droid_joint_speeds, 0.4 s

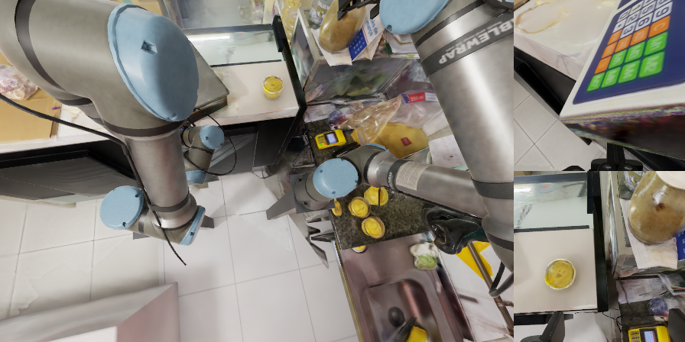R joints -72 -55 -110 -79 83 15, 377 -365 420, 48 -1 -88, 0 -100 0, 87. L joints -113 -116 -155 12 137 -52, 314 242 1, 44 62 -65, 63 -73 -27, 0. Camera -113 -3 746, 29 -12 -95, -15 -99 7

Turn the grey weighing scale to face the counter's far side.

[0.00, 0.00, 0.00, 0.00, 0.00, 0.00, 0.00, 0.00, 0.10, 0.00, -0.10, 0.00, 0.00, 1.00]
